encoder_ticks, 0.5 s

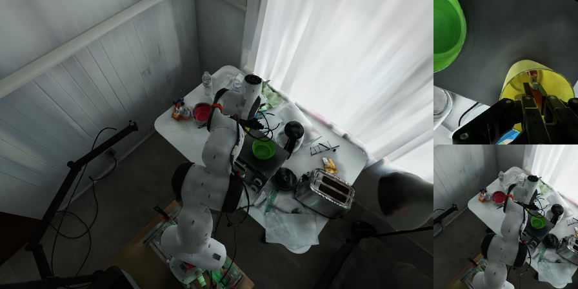R joints 24 14 -1 -99 0 114 0, 580 247 265, -2 -1 -100, -41 91 0, 10. Camera 40 -86 1268, 32 32 -89, 70 -72 0
2324,2211,2032,919,2043,3341,2044,10

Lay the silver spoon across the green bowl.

2323,2208,2032,905,2044,3361,2043,25
